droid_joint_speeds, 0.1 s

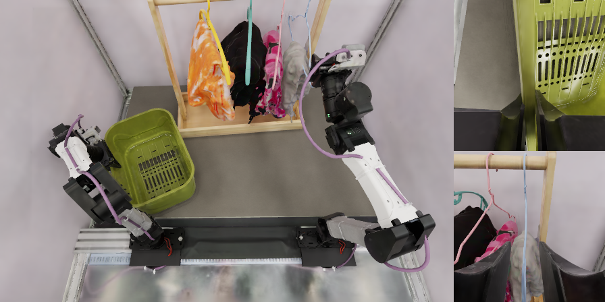R joints 18 66 71 15 13 -5, 393 -233 492, 95 5 31, 6 -100 0, 35. L joints 43 90 74 -63 22 15, 247 462 139, 37 -15 -92, 38 -87 30, 10. Camera -175 11 973, 49 3 -87, 0 -100 -4

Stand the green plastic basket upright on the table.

[0.00, 0.00, 0.00, 0.00, 0.00, 0.00, 0.61, 0.00, 0.01, 0.01, -0.01, 0.00, 0.01, 1.00]
